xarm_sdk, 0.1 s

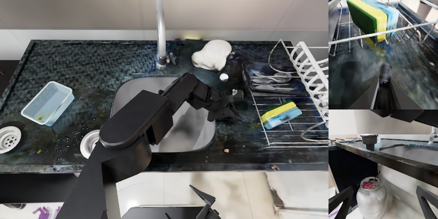R 227 -2 -8, 71 70 1, 70 -71 0, 99. L 490 -205 12, -25 -84 -48, -96 28 0, 16. Camera 235 54 553, 46 -2 -89, -1 -100 1
right.set_servo_cartesian([226.9, -1.9, -8.3, 18.5, -89.3, -153.9])
right.set_gripper_position(843)
left.set_servo_cartesian([489.6, -204.7, 11.8, 179.6, -61.5, -106.1])
left.set_gripper_position(139)

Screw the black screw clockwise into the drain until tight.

right.set_servo_cartesian([227.0, -2.0, -8.2, 24.7, -89.4, -160.0])
left.set_servo_cartesian([492.0, -184.7, 32.5, 181.8, -61.5, -108.0])
left.set_gripper_position(0)
